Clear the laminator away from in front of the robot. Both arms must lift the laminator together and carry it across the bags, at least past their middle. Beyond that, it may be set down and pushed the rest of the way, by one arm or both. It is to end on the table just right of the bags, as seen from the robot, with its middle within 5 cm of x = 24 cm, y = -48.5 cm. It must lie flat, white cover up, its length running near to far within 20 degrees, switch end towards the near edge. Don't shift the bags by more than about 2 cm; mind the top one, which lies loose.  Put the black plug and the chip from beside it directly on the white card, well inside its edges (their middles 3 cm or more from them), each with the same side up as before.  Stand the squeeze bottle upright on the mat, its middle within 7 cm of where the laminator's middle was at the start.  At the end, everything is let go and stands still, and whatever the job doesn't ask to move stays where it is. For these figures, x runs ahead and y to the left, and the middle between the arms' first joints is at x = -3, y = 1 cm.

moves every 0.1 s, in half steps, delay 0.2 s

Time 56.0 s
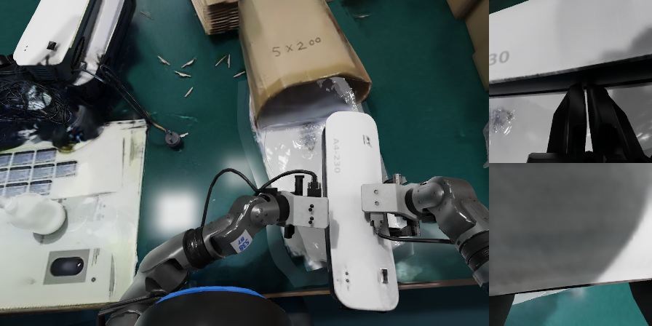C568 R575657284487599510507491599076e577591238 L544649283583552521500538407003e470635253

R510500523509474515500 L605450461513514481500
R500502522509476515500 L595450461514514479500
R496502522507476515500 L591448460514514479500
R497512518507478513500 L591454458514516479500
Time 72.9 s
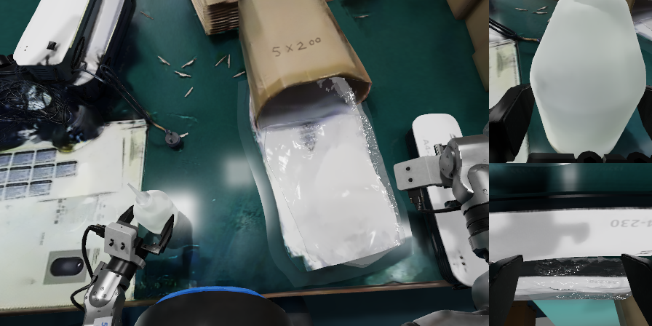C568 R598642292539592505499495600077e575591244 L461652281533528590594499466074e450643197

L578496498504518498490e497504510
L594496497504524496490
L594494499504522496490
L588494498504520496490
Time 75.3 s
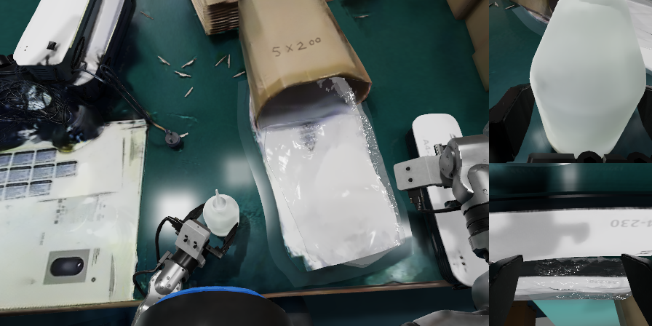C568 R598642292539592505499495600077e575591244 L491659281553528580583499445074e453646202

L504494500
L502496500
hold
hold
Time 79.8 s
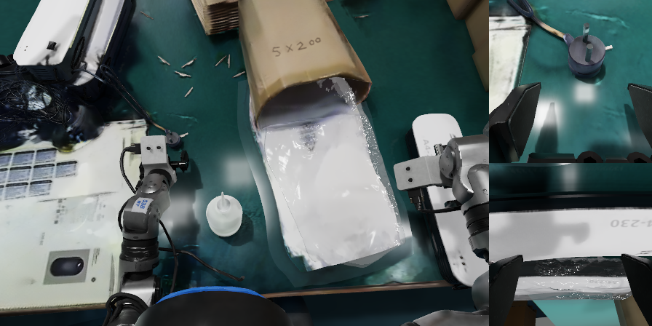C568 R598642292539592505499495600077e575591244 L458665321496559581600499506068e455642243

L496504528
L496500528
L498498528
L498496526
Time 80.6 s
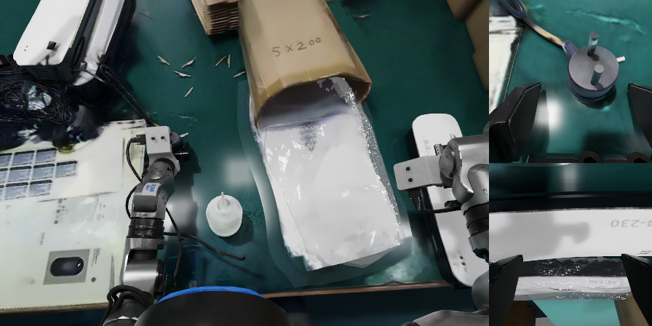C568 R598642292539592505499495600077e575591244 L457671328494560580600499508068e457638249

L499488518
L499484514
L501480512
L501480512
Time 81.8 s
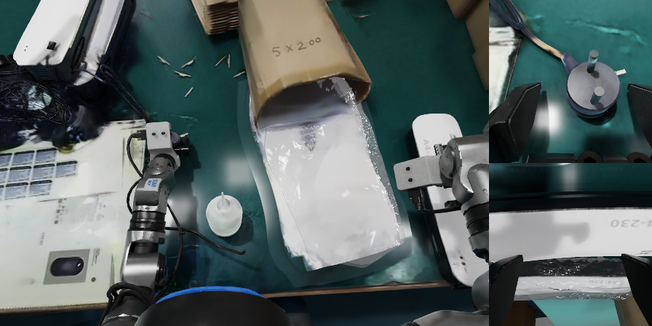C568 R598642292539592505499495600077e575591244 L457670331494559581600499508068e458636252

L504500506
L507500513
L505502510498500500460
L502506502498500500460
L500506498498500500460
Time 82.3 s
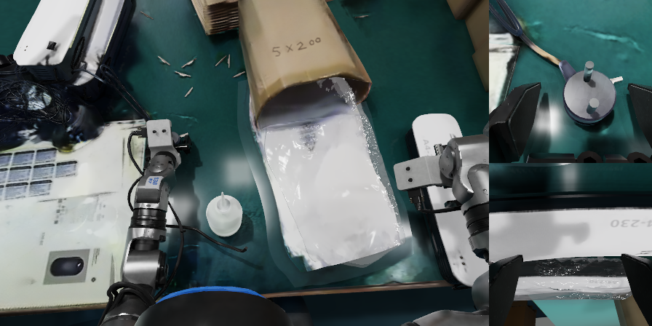C568 R598642292539592505499495600077e575591244 L457669333494558581600499508062e458636253

L500504500500500500462
L500504500498500500462
L502504498498500500462
L509482489
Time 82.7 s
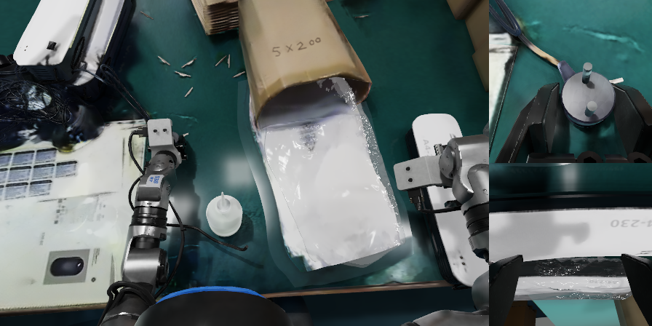C568 R598642292539592505499495600077e575591244 L457670333494558581600499508039e458635253

L518460479
L505452460500514498490
L488454447502528498490
L468468442502540498490
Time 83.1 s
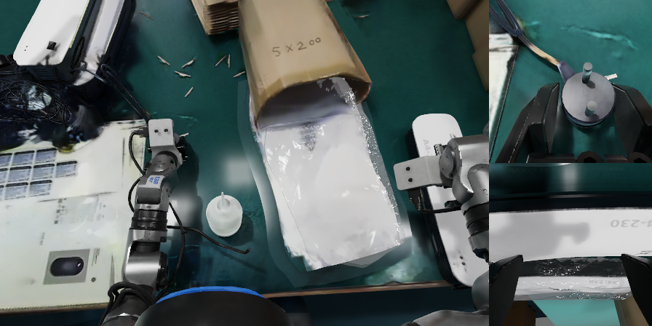C568 R598642292539592505499495600077e575591244 L459666330496559580600500506039e455637250

L472476444502546496490
L466486445502546496490
L464490443502546494490
L460488445504544494490
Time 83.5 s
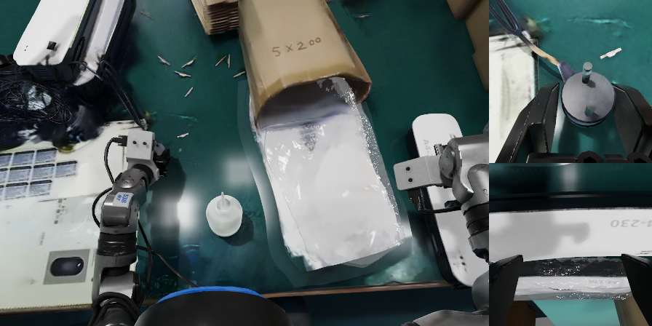C568 R598642292539592505499495600077e575591244 L450663319513560579598501482039e443638241

L454488445504544494490
L467488464504530494490
L457490463502524494490
L449492456502524494490
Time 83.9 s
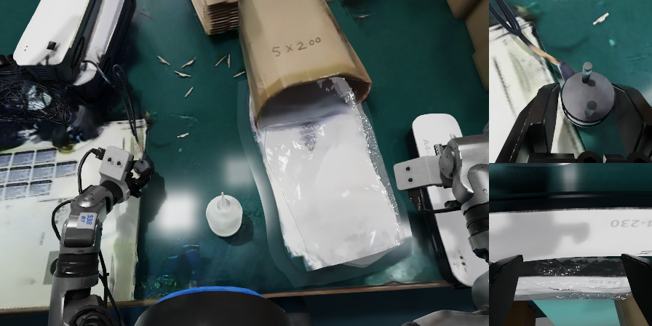C568 R598642292539592505499495600077e575591244 L443663309534560573591500458038e433634233

L437492455504522498490
L437492455506522496490
L431494451504520498490
L425496449504518500490
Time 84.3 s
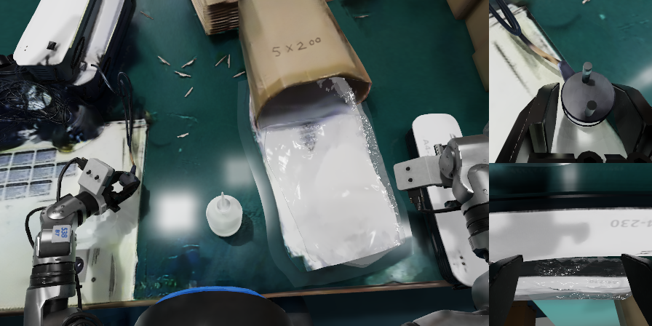C568 R598642292539592505499495600077e575591244 L437663301548558566582497443038e428630229

L446494468504510500490
L454498473504506500490
L458498475504506500490
L454500473504506500490
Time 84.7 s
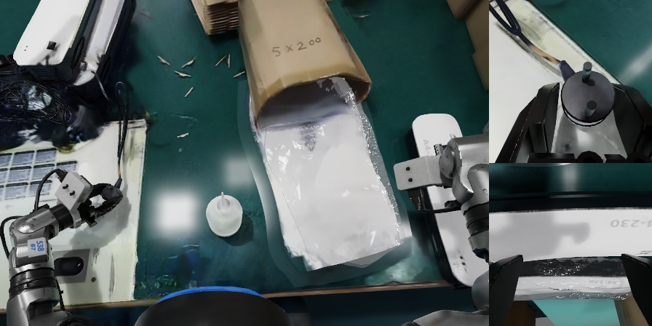C568 R598642292539592505499495600077e575591244 L430664295554558561576497435038e427628228

L459500479
L469506484
L477512488
L482512493
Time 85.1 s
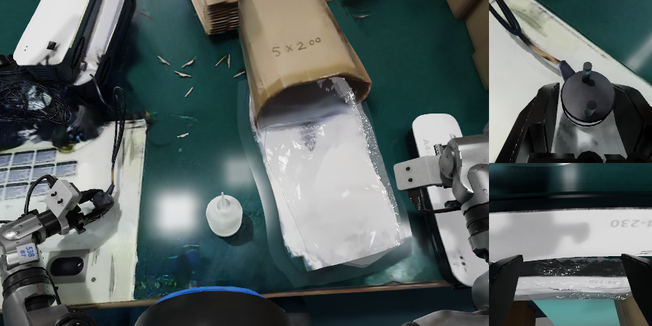C568 R598642292539592505499495600077e575591244 L425665291557557558573498431038e427627231

L482514493500498500490
L485514491
L485516489
L485516487
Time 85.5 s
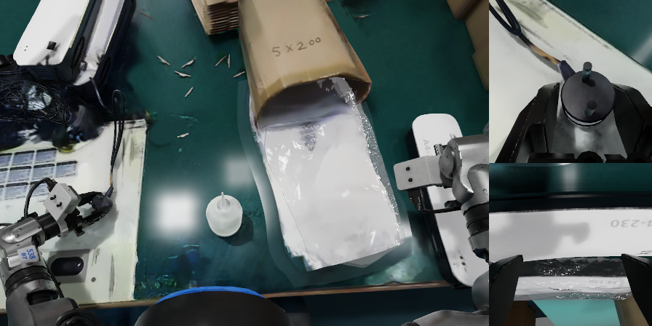C568 R598642292539592505499495600077e575591244 L424667291558557558572498431038e428627234

L486508493
L488504493
L488502493
L490500493
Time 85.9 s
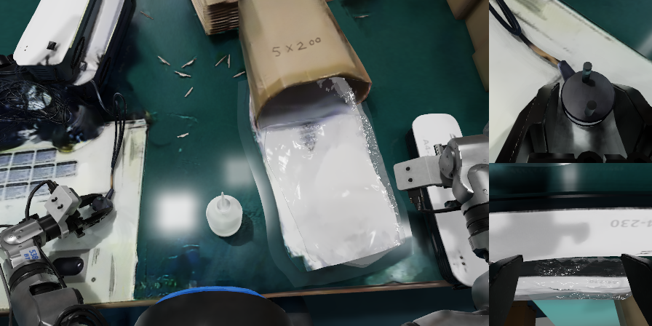C568 R598642292539592505499495600077e575591244 L423669290558557558572498430038e429627236

L490502493
L490500495
L490500495
L492500495
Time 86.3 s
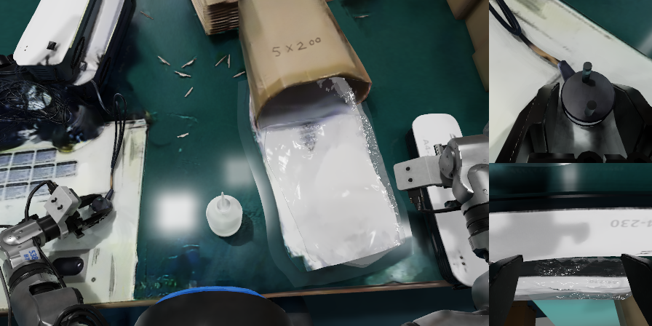C568 R598642292539592505499495600077e575591244 L423669290558557558572499430038e429627236

L496500498
hold
hold
hold
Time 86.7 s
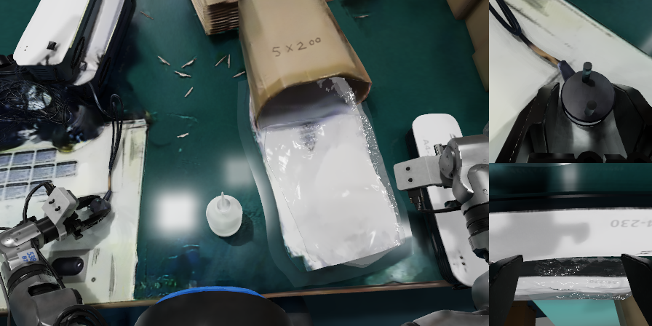C568 R598642292539592505499495600077e575591244 L422669289557557559573498431038e429627236

L500500500500500500518
L500500500500500500519
L500500500500500500516
hold
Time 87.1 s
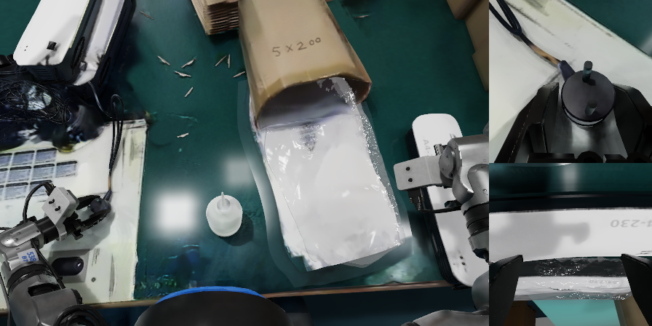C568 R598642292539592505499495600077e575591244 L422669289557557559573497432046e429627236

hold
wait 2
L492476493
L483454485
L514434497502486500500
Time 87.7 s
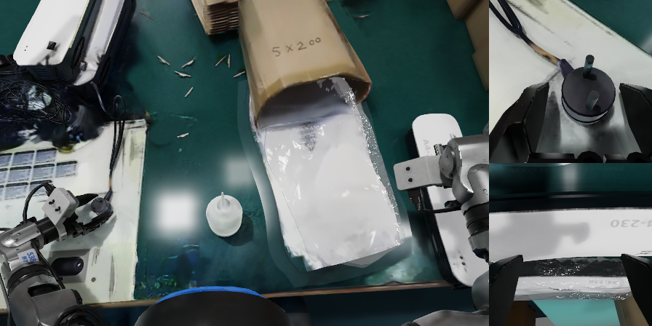C568 R598642292539592505499495600077e575591244 L422669288557558558573497431055e427626232

L553428520504474496500
L588442536506472496500
L590452553508470497500
L579472544506468498500
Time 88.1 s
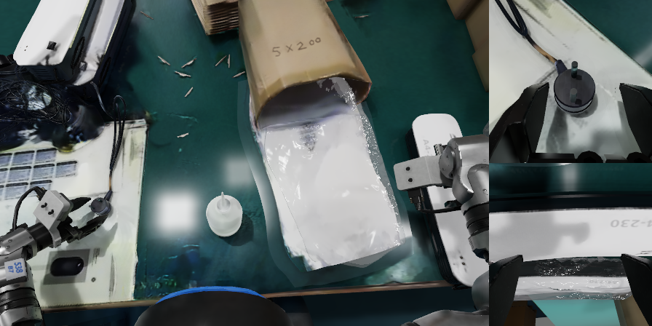C568 R598642292539592505499495600077e575591244 L426660288549559564580497441055e425626221

L548486524502478498500
L544494523500478500500
L546496533500472502500
L564498537500470500500
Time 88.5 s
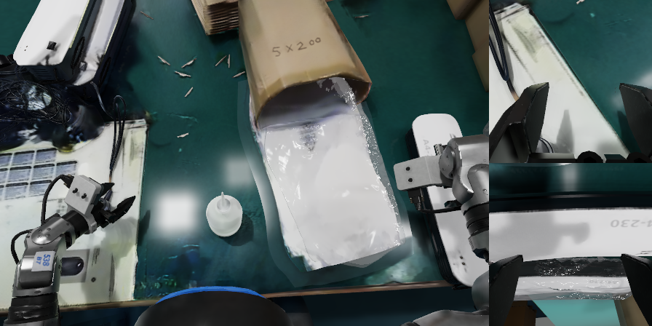C568 R598642292539592505499495600077e575591244 L437658294541557571588498452055e426629219

L561504539500468500500
L557510544500466502500
L545510539500470502500
L539514543500468504500
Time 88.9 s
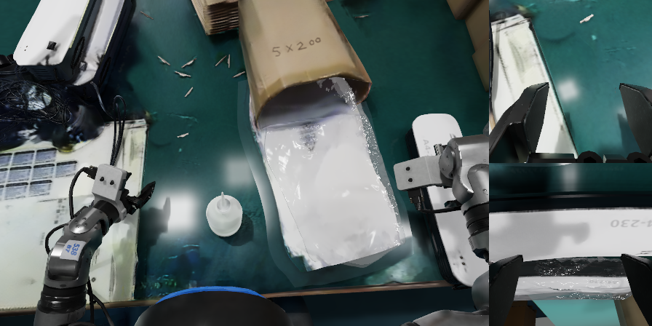C568 R598642292539592505499495600077e575591244 L449657303526556579596498471055e433636226

L534516553502464504500
L529516548500472502500
L516522551500470504500
L514524561502466504500
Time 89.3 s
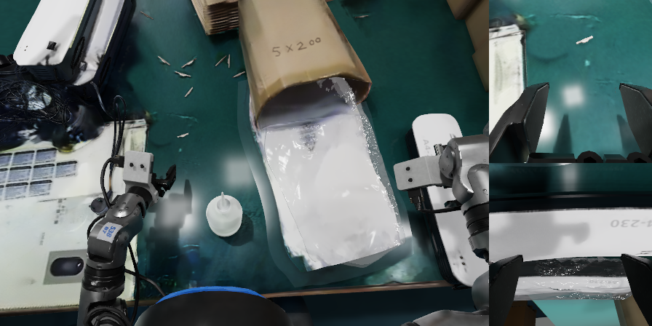C568 R598642292539592505499495600077e575591244 L458659312512555583599497488055e444642235

L518518555504472502500
L512522557504470504494
L514522563506470504494
L516520557506474504500
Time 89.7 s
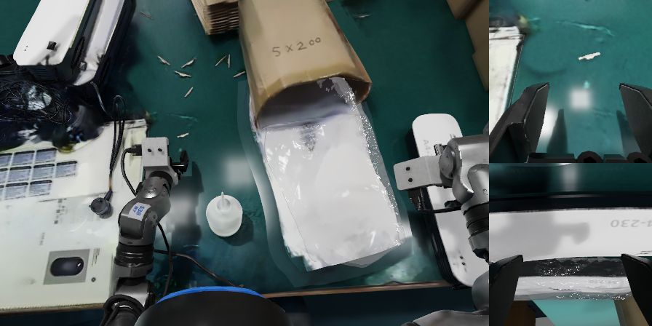C568 R598642292539592505499495600077e575591244 L459662321495554584600498507054e454642243

L511524549504482506500
L511522543504488506500
L517520541504490504500
L514514529504494504500
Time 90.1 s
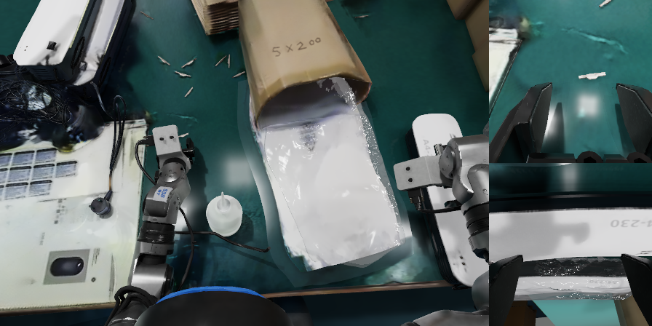C568 R598642292539592505499495600077e575591244 L462667331484553583598498520050e461639249

L513514521
L513510517
L517508517
L517506517
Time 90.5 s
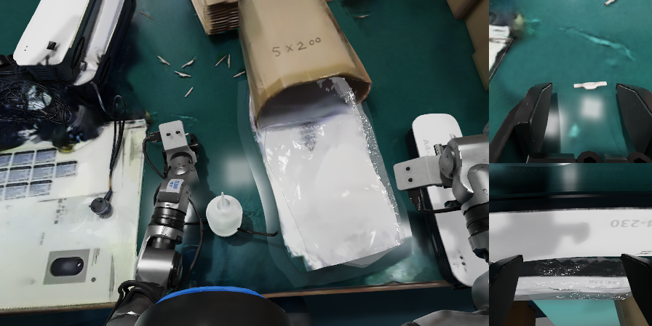C568 R598642292539592505499495600077e575591244 L462671334480553582597499524050e464635254

L517506513504504502500
L518508507504504502500
L516510503502506502500
L516510501500506502500
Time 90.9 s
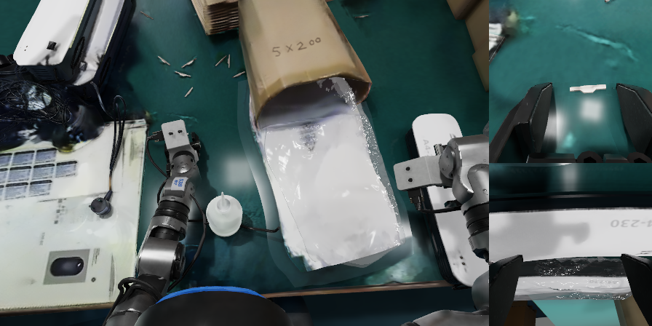C568 R598642292539592505499495600077e575591244 L462672336479551583597499526050e466631257

L516510499498506502500
L516510497496506502500
L518510495496506502500
L518510495494506502500
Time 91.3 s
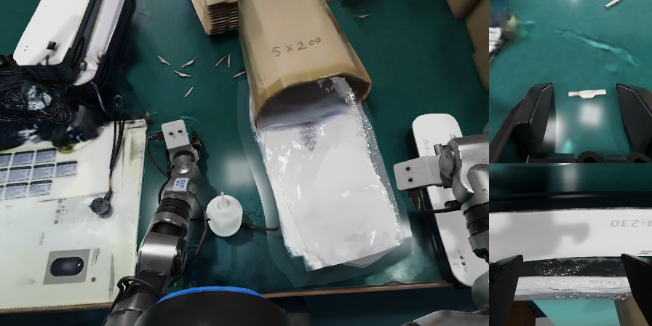C568 R598642292539592505499495600077e575591244 L462672337478549584597498526050e467630258

L518510495494506502500
L518510495494506502500
L518510495496508502500
L516508495496506502500
L514506497498506500500
L508506497
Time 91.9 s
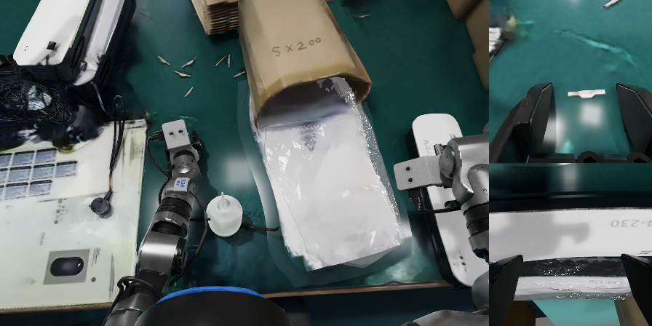C568 R598642292539592505499495600077e575591244 L462673337479549584597499525050e467630258

L504506496
L504506498
L502506498
L502506496
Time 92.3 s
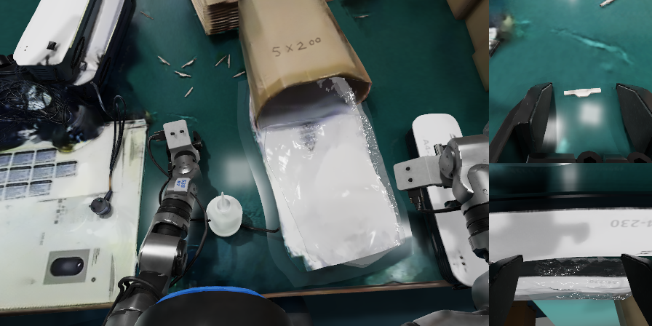C568 R598642292539592505499495600077e575591244 L463673337480550584597499524050e467630258

L500504496
L500504498
L500506498
L498506498
